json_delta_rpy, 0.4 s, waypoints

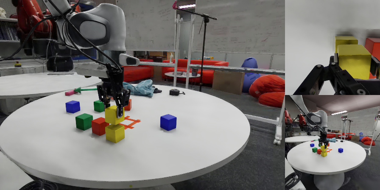R 426 -162 98, -3 0 -100, -1 100 0, 51. Camera 14 -579 322, 79 56 -26, 58 -81 0

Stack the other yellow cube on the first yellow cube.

{"arm": {"position": {"x": -0.4, "y": -4.2, "z": -4.2}, "rotation": {"roll": 0.2, "pitch": -1.3, "yaw": 0.2}, "grip": 0.13}}
